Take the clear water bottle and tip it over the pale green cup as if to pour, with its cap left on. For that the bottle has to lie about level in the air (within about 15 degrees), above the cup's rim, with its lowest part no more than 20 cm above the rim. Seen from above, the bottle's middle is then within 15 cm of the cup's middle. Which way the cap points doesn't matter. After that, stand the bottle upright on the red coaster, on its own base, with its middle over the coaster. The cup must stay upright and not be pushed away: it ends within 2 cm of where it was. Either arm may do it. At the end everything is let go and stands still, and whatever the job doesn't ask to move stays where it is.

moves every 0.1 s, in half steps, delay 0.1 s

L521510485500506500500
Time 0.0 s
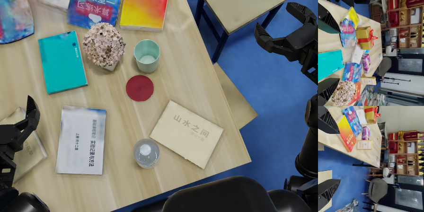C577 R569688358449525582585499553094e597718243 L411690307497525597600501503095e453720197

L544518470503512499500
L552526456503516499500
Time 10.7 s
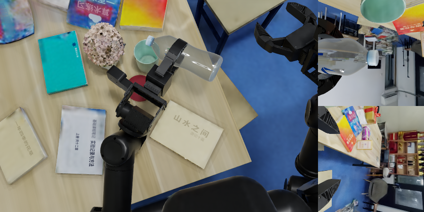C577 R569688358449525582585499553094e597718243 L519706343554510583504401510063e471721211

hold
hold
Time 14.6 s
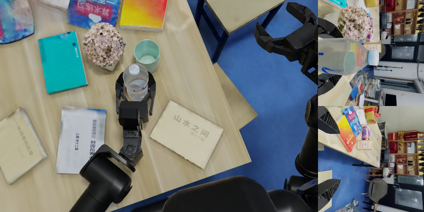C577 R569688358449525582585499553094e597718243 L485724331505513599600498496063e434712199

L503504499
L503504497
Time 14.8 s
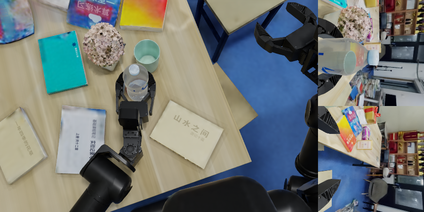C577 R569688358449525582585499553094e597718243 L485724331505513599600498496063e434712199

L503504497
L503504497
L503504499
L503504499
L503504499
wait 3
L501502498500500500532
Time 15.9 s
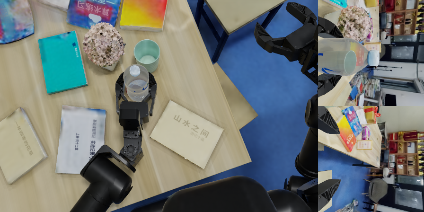C577 R569688358449525582585499553094e597718243 L486725331505513599600498495072e434712199

L497494503502498501515
L497490503
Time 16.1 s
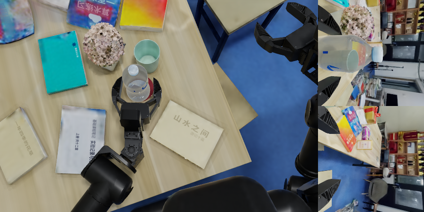C577 R569688358449525582585499553094e597718243 L486726331505514599600498495092e434712199

L497492503
L497496503
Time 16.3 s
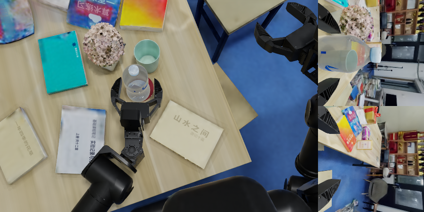C577 R569688358449525582585499553094e597718243 L486725331505513599600498496094e435713199

L497496503
L497494475
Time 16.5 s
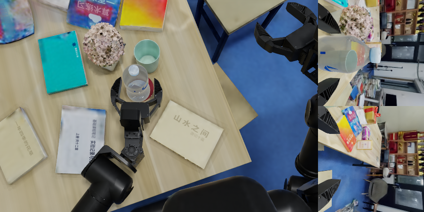C577 R569688358449525582585499553094e597718243 L486725331505513599600498496094e434712199

L496490449
L498484433
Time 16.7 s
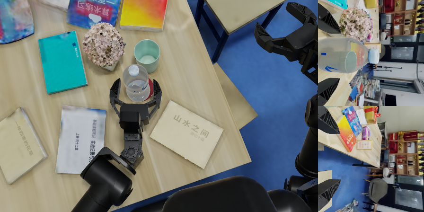C577 R569688358449525582585499553094e597718243 L485724328504512599600499496094e433712197

L501476432
L500474438
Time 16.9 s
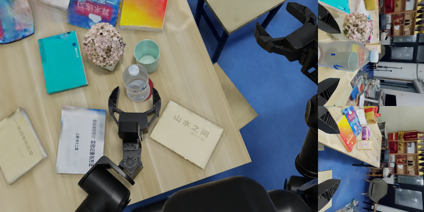C577 R569688358449525582585499553094e597718243 L485722321504512599600499496094e430710192

L501484460
L501456464
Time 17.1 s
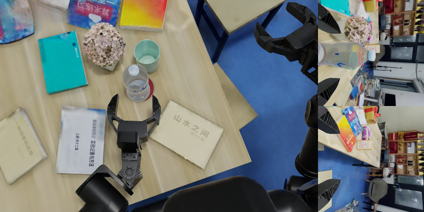C577 R569688358449525582585499553094e597718243 L485720316504512599600499496094e428707188

L500422457
L503440471e489486479
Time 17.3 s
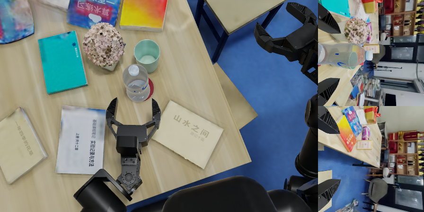C577 R569688358449525582585499553094e597718243 L484715312504513599600499496094e426706187

L504480491e504500484
L501504498
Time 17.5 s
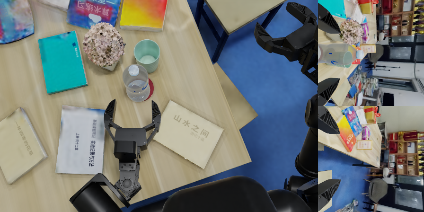C577 R569688358449525582585499553094e597718243 L485709310504512599600499496094e424704185

hold
hold
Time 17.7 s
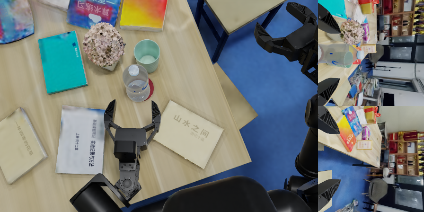C577 R569688358449525582585499553094e597718243 L484710310504512599600499496094e425705185

hold
hold
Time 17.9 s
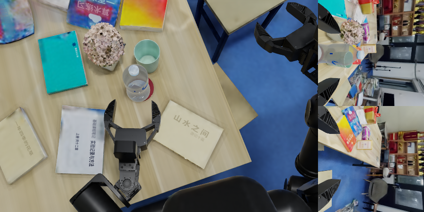C577 R569688358449525582585499553094e597718243 L484710310504512599600499496094e425705185

hold
hold
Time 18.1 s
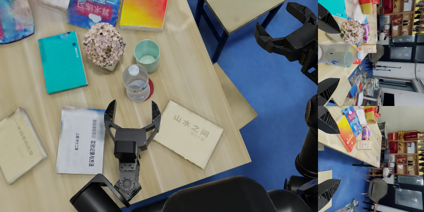C577 R569688358449525582585499553094e597718243 L485710310504512599600499496094e425705185

hold
hold
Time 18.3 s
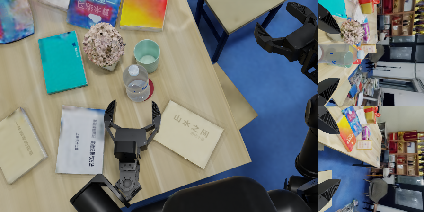C577 R569688358449525582585499553094e597718243 L485710310504512599600499496094e425705185

hold
hold
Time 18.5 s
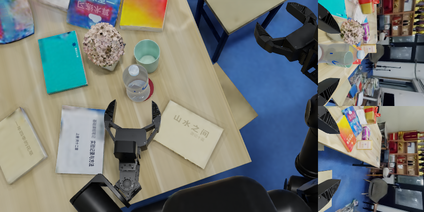C577 R569688358449525582585499553094e597718243 L485710310504512599600499496094e425705185

hold
hold
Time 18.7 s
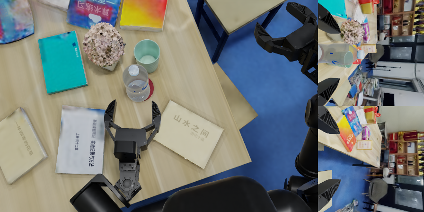C577 R569688358449525582585499553094e597718243 L485710310504512599600499496094e425705185

hold
hold
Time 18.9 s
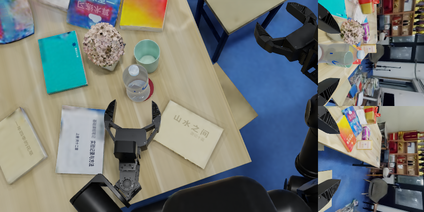C577 R569688358449525582585499553094e597718243 L485710310504512599600499496094e425705185

done
